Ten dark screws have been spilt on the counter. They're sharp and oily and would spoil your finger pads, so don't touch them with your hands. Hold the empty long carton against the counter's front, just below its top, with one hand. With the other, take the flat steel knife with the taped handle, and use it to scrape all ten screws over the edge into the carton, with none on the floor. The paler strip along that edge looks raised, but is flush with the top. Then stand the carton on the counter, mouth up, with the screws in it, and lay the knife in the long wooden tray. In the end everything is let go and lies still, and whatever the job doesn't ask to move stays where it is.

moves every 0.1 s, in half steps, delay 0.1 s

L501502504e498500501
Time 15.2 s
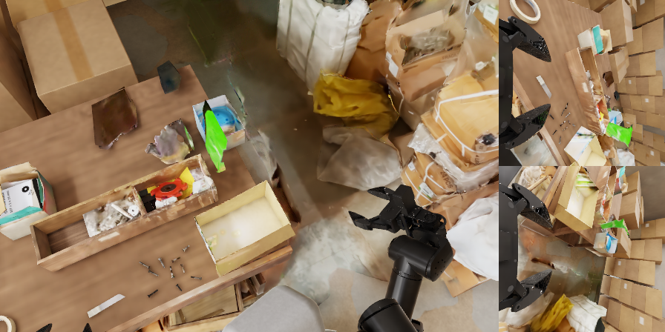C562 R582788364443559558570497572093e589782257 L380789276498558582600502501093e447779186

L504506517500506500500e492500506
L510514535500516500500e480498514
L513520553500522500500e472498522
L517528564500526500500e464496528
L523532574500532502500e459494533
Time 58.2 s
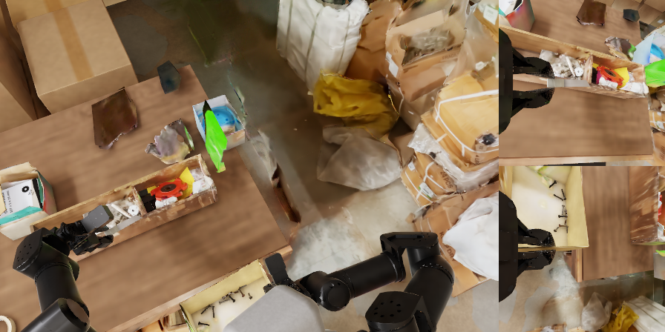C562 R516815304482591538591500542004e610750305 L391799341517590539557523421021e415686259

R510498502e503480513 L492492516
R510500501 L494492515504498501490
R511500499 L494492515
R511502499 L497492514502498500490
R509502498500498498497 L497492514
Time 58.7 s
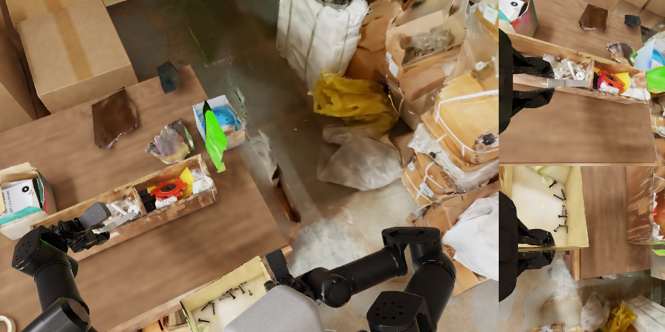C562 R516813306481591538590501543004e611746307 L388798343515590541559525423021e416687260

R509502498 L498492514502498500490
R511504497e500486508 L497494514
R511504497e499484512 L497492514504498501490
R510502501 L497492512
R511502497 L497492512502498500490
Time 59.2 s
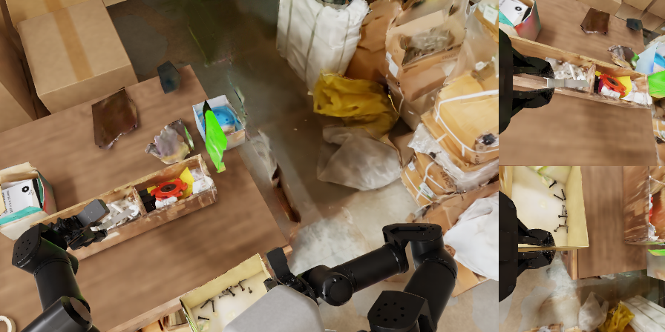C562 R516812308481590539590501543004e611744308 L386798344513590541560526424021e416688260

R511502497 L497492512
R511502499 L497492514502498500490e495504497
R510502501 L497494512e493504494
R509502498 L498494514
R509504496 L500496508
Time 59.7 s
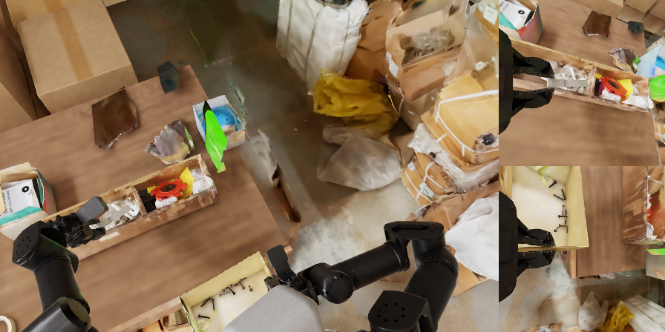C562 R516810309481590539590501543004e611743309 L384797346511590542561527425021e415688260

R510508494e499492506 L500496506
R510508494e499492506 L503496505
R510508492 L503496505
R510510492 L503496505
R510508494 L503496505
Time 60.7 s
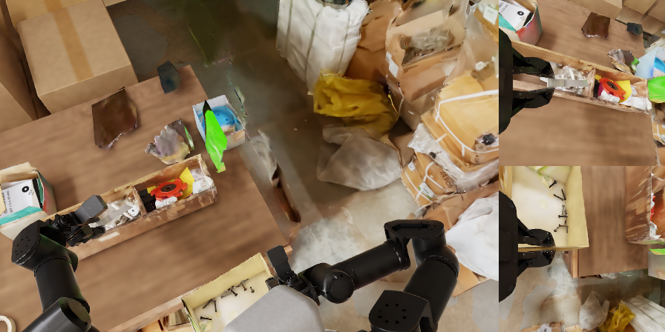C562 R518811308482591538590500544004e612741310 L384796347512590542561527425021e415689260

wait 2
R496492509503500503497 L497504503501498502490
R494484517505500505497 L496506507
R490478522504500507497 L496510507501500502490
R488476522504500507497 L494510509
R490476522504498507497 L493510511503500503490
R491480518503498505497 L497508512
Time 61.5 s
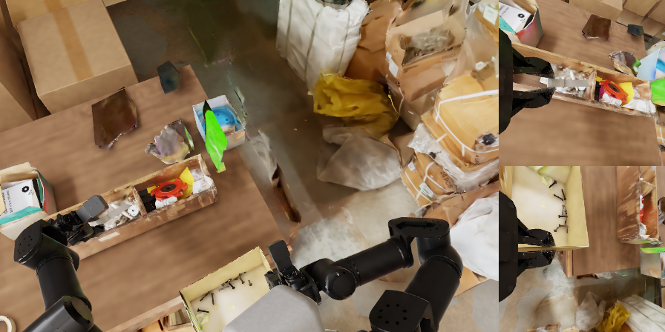C562 R516808313478589541590502543004e613739310 L383798349509589544561530426021e416691261

R490488522503500503497 L498508510501502502490
R485496527503500503497 L498506510501502502490
R484502529503498505497e495486511 L496506507501500502490
R484502529e495486511 L496506507503500503490
R490502531 L496506507
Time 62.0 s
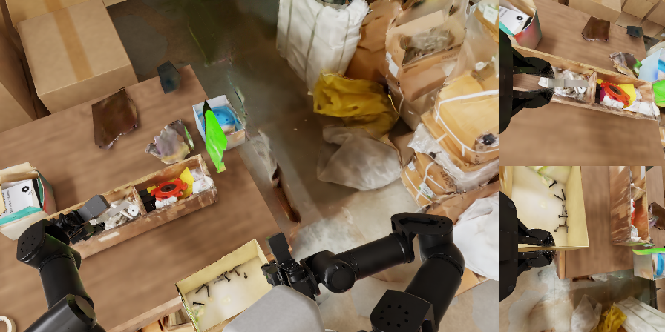C562 R513806318475587542590504544004e613737311 L382800351508589545560532427021e416693262

R487502528503500503497 L496508507501500502490
R482500529503500505497 L496506509
R485500525 L496506507501500502490
R487500528503500503497 L496506507
R484500529 L496506507501500502490
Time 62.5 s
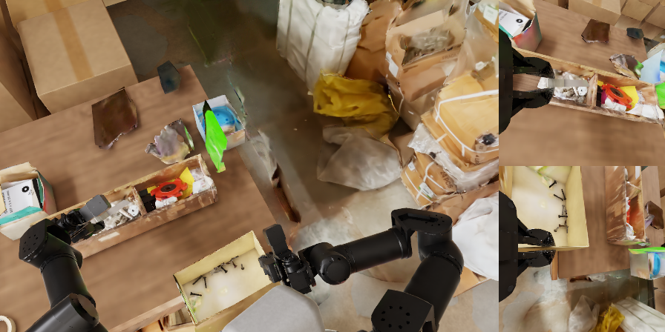C562 R511807325473586543590505544004e612735312 L381801353506588547559535427021e416695263

R486500530503498503497 L498506510501500504490
R484498529 L496506507
R486500530503500505497 L496508507501502502490e493512496
R484500529 L494508507e491514494
R486500530 L496506509504498501490
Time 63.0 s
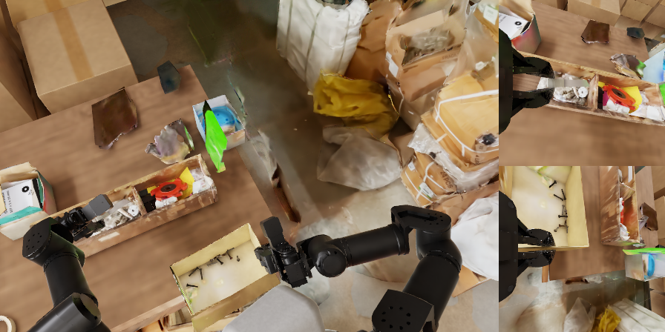C562 R508808332471585545589507545004e611735313 L380803355504588547557537427021e416698264

R485500527503500503497 L494504507
R485500527 L495508505501500502490
R485502527503500505497 L497508505
R484500529 L496506507501502502490
R484498529 L496506509501500502490
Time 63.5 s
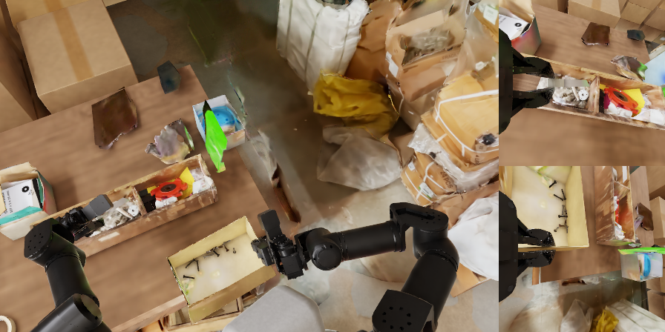C562 R505809338469583546589508545004e609735315 L379804356502587549557539428021e416701264

R484498529503498503497 L496508509501500504490
R484498529 L498508510
R487500528503500505497 L496506507501500502490
R485500527 L495506505
R491498518 L497504503
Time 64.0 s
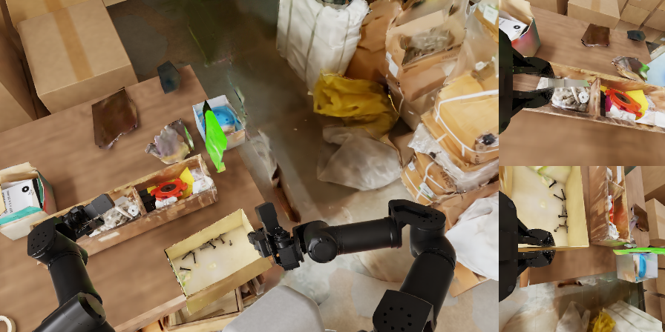C562 R502810345467582547588509546004e607735316 L377806358500587550556541428021e416703265

R490500514 L499508504
R488502514 L499514504
R487504517 L499518504
R490504516 L499518504
R490502514 L499514504
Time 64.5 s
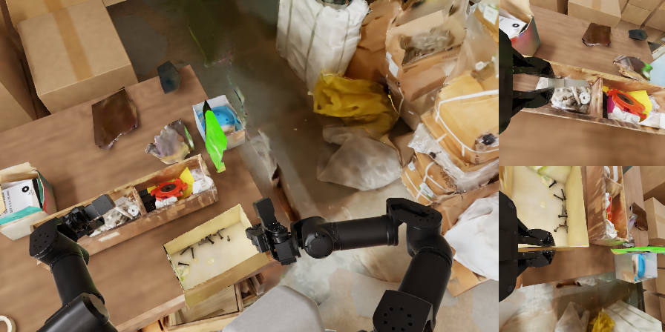C562 R500811349467581548589509546004e606736316 L377809359500587550556542428021e417707265

R491502512 L501512502
R491502512 L501510502
R491502510 L499510504
R493500511 L499510504
R491500510 L500510502
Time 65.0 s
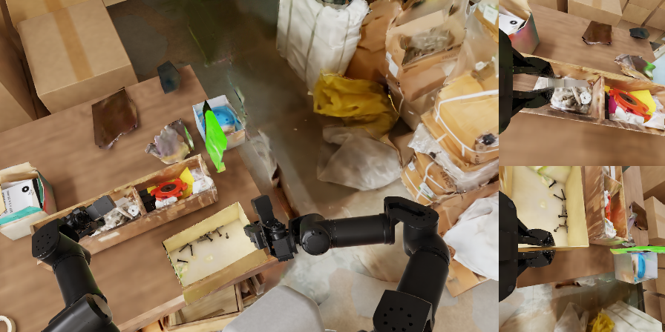C562 R499813351467581548589509545004e604736317 L376812360500587550556542428021e417711266

R491500510 L501508502
R492500508 L500508502
R492500508 L499508504
R492500508 L500510502
R492500508 L501508502
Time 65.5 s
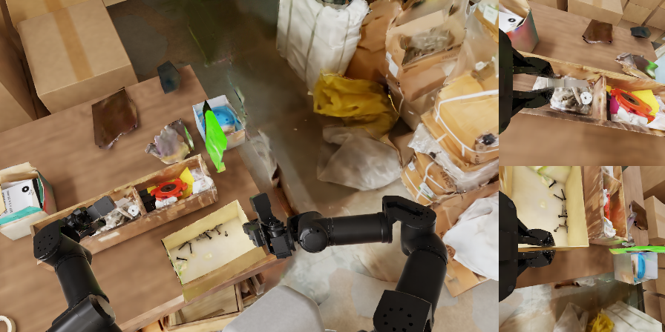C562 R498814353467581548589509546004e603736318 L376814360500587550556542428021e418715266

R493500511 L500508502
R491500510 L499508504
R494500509 L500508502
R493498504 L502506500
R496498501
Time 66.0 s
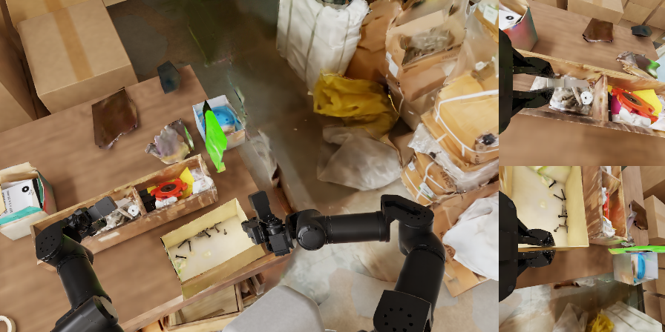C562 R497815355467581548589509545004e602737318 L376816361500587550556542428021e418718266

R496496501
R496498501
R496498501
R498498501
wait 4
R500502500 L500502500
R502506499502500499497 L500504500
R503510497 L498504501
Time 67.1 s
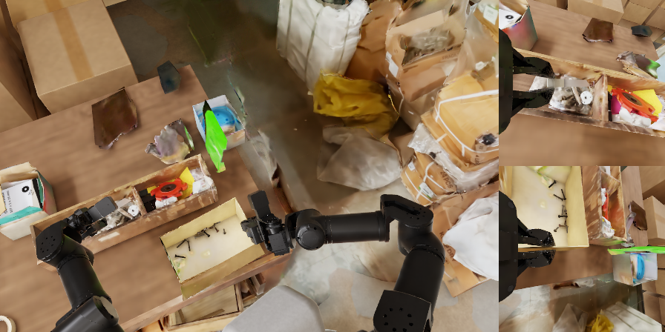C562 R496814356466581548588509546004e601737318 L376816361500586550556542428021e418718266

R504516493502500499497 L498504501
R502516492 L500504502
R502514492502500499497 L500506500
R502514492 L500506500
R502514492502502499497 L500504500
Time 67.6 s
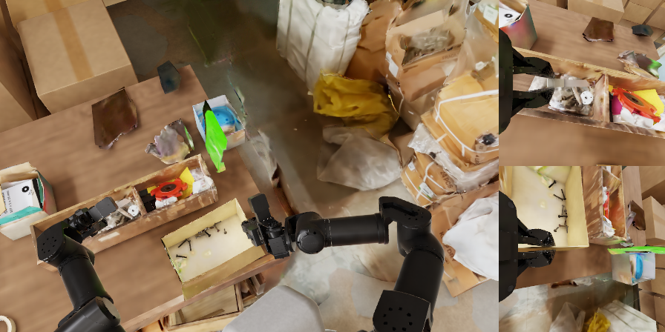C562 R497816356467579551588508546004e601738318 L376818361500586550556542428021e419721266

R502514492503502497497 L500504500
R500514494505500497497 L500506502
R500514494 L500506500
R502514492
R501508494
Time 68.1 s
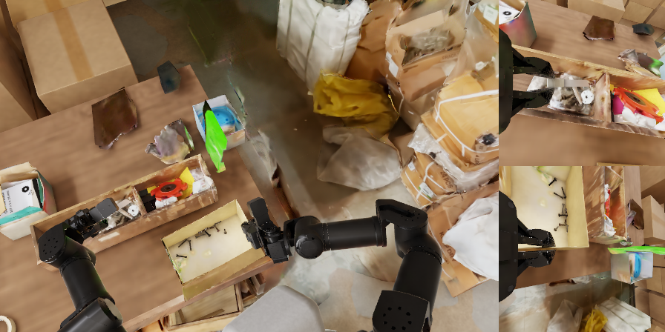C562 R497818356468578554589505546004e600740317 L376819361500587550556541428021e419723266

R500506494
R500506494
R500506494
R501504494
R501504496
R501504496
R501504496
R501504496
R501504496
R501502496
R501502496
R501504496
R501502496
R501502496
R501502496
R500502498500500500528 L500500500502500500514
R500502498500500500528 L500500500502500500508
R500500500500500500522 L500502498500500500506
R500496508502502500508
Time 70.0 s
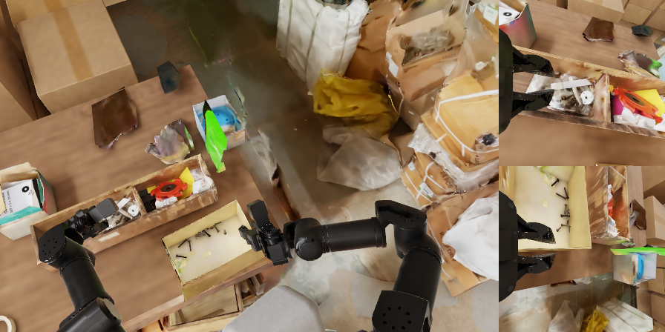C562 R497820354468579553589505546025e600740317 L376819361500586551556542429028e419722266

R500496508
R500496508
R503498505
hold
R502488499 L497494497
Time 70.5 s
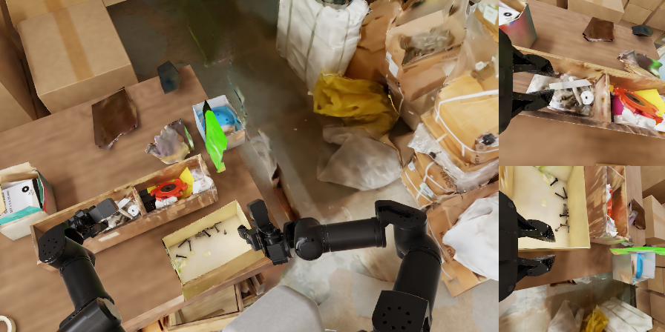C562 R497819355468578554589505545029e600740317 L376819361500586551556542429028e419722265

R503476495 L493488496
R502470492 L486480497
R504468493 L487480495
R504470491 L487480495
R504470493 L487480495
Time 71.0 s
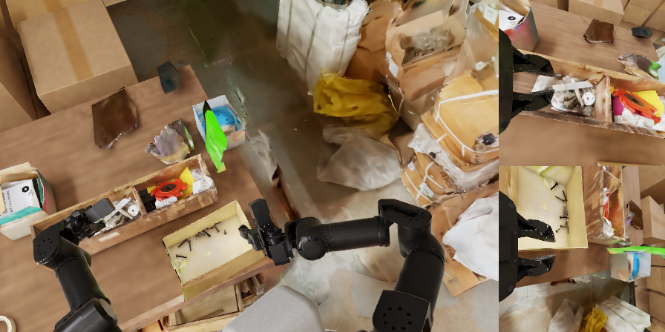C562 R498814353469578554589505545029e602738317 L374816360500586551556542429028e417719265

R501480494 L493488496
R501482496 L495484495
R501480494 L494476492
R501476494 L489468493
R501474494 L489468493
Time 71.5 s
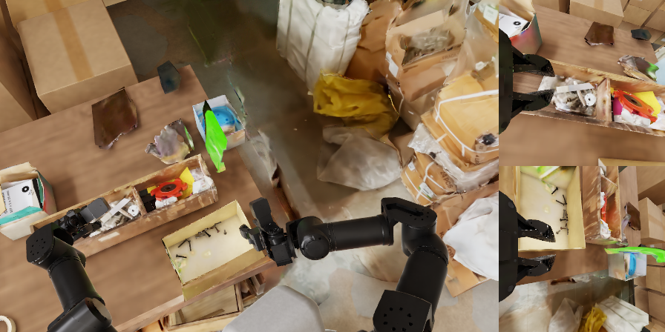C562 R499809352468578554589505545029e603736317 L372811359500586551556542428028e416714264

R504476493 L492470492
R503474495 L490470491
R503476495 L490470491
R501474494 L490470491
R501484496 L493480494
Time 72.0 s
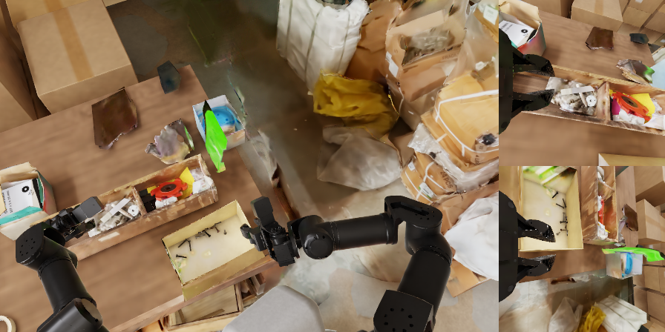C562 R500803350469578554589505545029e605734317 L370805356500586551556542428028e414707263

R500492498 L496492499
R500498498 L500500500
R500500500
hold
hold
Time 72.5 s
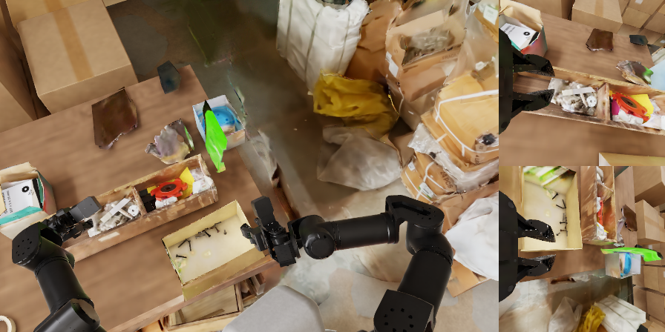C562 R500802350468578554589505545029e605734317 L370803356500586551556542429028e413705262

hold
hold
hold
hold
hold
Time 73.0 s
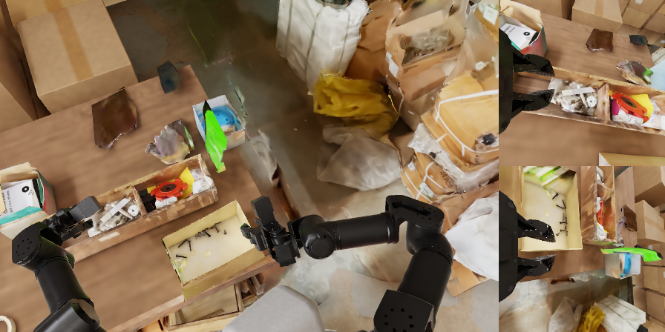C562 R500802350468578554589505545029e605734317 L369803356500586551556542429028e413705262

hold
hold
hold
hold
hold
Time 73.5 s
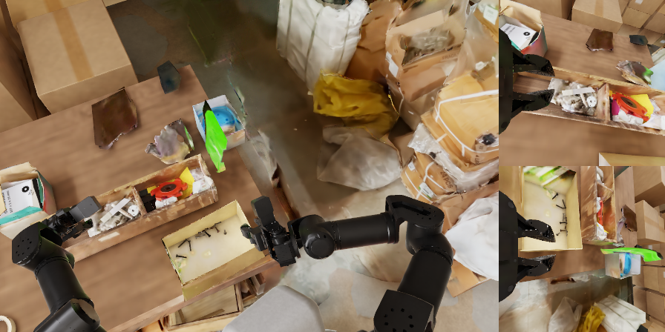C562 R500802350468578554589505545029e605734317 L369803356500586551556542429028e413705262

done
